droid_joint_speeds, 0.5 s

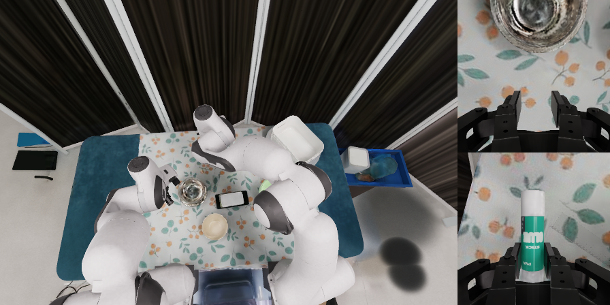R joints 18 32 13 -100 -18 135 64, 604 72 125, 12 -5 -99, -92 -37 -10, 23. L joints 11 -18 -6 -162 -8 137 16, 329 271 141, -11 -6 -99, -76 -64 12, 32. Camera 70 15 1187, 41 -2 -91, -4 -100 0

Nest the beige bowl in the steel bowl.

[-0.19, -0.42, 0.06, -0.50, 0.28, 0.10, -0.29, 1.00, -0.24, -0.05, -0.14, -0.05, -0.20, -0.05, -0.12, 0.63]
